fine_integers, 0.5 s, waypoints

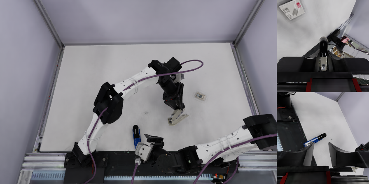R 53 30 141, 58 75 -33, 78 -39 48, 58. L 215 -136 143, -30 -56 -77, -17 -77 62, 28. Camera -167 28 963, 50 3 -87, 0 -100 -3
5328,3002,14086,-17919,-15952,-16726,5755,21493,-13645,14343,24581,-3374,-3067,2752

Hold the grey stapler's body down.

5270,3300,14631,-17950,-15672,-16720,5838,23850,-19633,7326,25433,-7332,3477,0
